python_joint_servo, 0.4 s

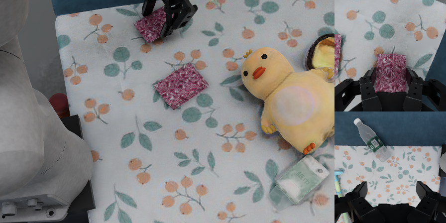R joints -1 -42 -1 -154 0 113 45, 327 -260 316, 1 0 -100, -100 2 -1, 85. L joints 8 17 31 -147 -4 140 155, 246 495 27, -36 -15 -92, -38 92 0, 52. Camera 153 -8 769, 8 38 -92, 97 -23 -1
right.servo_j([-0.014, -0.728, -0.018, -2.692, -0.007, 1.972, 0.778])
right.gripper.move(0.085)
left.servo_j([0.137, 0.305, 0.542, -2.563, -0.061, 2.438, 2.707])
left.gripper.move(0.052)

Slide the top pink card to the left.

left.servo_j([0.200, 0.332, 0.507, -2.525, -0.056, 2.431, 2.730])
left.gripper.move(0.040)
